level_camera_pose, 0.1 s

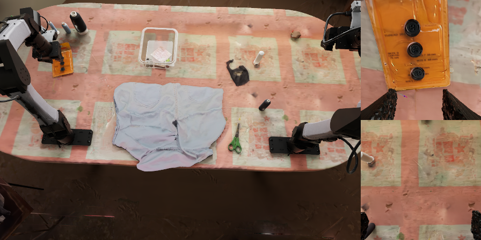R 528 656 521, 3 88 47, 100 -1 -5, 94. L -535 885 612, 0 99 11, 99 -1 11, 44. Camera 962, 0 94 35, 100 0 0
R632664380503588547600499495094 L366721403500599511599499511044

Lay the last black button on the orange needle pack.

L368716402499596528600499508046
